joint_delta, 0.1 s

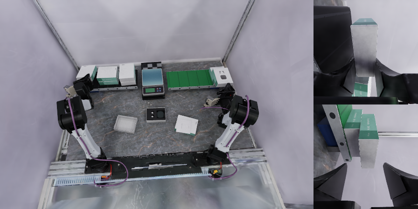R joints -28 111 23 86 -30 -92, 397 -451 119, 100 5 -3, 3 1 100, 80. L joints 15 115 56 49 -4 -88, 538 422 135, 93 32 -18, 18 2 98, 36. Camera -175 2 968, 50 -2 -87, -6 -100 -2

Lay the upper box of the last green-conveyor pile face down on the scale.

R500500500500500500501 L503512480553507506464
